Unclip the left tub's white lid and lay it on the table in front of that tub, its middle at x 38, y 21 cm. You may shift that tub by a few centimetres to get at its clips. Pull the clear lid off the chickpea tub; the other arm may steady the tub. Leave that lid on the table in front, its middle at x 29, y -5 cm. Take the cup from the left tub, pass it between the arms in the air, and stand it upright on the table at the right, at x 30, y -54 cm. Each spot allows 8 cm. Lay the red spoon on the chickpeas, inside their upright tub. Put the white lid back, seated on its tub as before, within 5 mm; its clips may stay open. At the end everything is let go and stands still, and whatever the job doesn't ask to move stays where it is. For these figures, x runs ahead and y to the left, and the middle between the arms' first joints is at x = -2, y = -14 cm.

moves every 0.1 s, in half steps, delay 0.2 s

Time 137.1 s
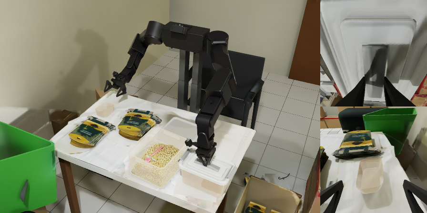C534 R420788708449531420416500554099e459739813 L556782542509599489551505586029e576695603

L502496499501502497531
L500496500499502498523
L499498503500500500505
L496484500
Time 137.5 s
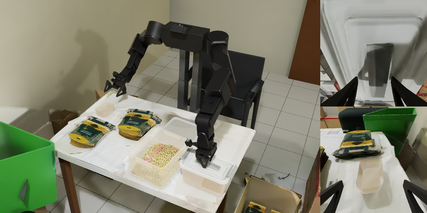C534 R420788708449531420416500554099e459739813 L557781541510599488551505586058e576695603

L490468494498502505500
L499440498489500508500
L501414511483502511500
L505426506490502516500
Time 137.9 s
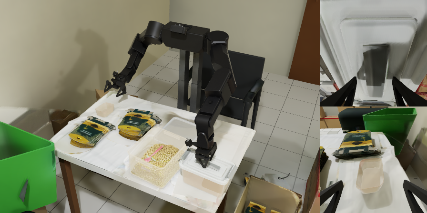C534 R420788708449531420416500554099e459739813 L556780543513598487551505586058e580694603

L499458498497502511500
L481482499497504504500
L478486500497504504500
L480486501
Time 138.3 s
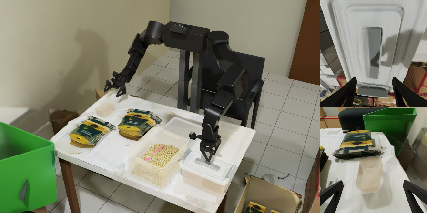C534 R420788708449531420416500554099e459739813 L560772543508598483550511586058e592690603

L482486500
L490488498
L494490497
L495490496
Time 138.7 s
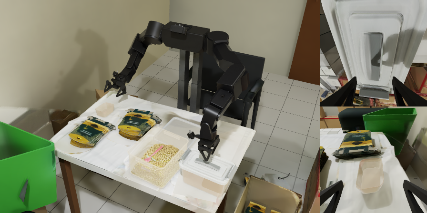C534 R420788708449531420416500554099e459739813 L558772544506598483551512585058e592690603

L496492497
L497494499
hold
hold
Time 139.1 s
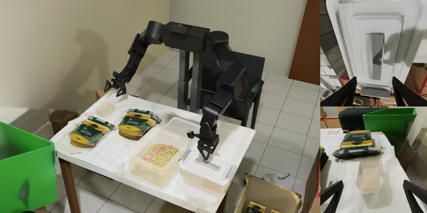C534 R420788708449531420416500554099e459739813 L558771543506598482551512585058e592689603

hold
hold
hold
hold
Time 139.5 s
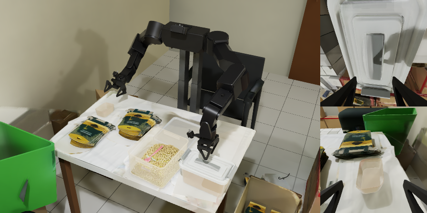C534 R420788708449531420416500554099e459739813 L558771543506598482551512585058e592689603

hold
hold
hold
hold
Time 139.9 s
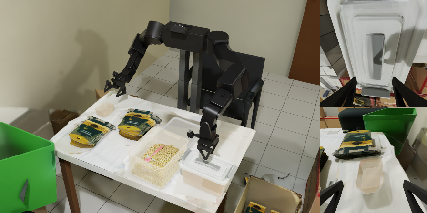C534 R420788708449531420416500554099e459739813 L558771543506598482551512585058e592689603

hold
hold
hold
hold
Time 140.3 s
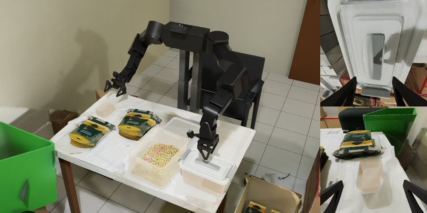C534 R420788708449531420416500554099e459739813 L558771543505598482551512585058e592689603

done
